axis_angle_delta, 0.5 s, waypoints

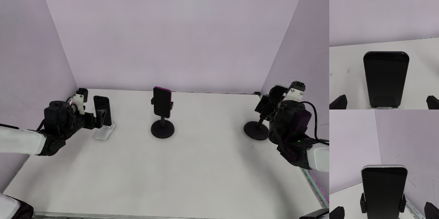R 365 -396 250, 90 -43 -6, -43 -89 -12, 95. L 403 301 159, 94 -20 -28, -21 -98 -1, 95. Camera -152 -2 645, 76 2 -65, 3 -100 1

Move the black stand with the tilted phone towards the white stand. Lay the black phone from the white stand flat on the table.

right position: 5.2 -2.6 -0.1; rotation: -0.12 -0.91 0.40 4.8
left position: 5.8 -1.3 -1.4; rotation: -0.29 -0.96 0.01 4.8
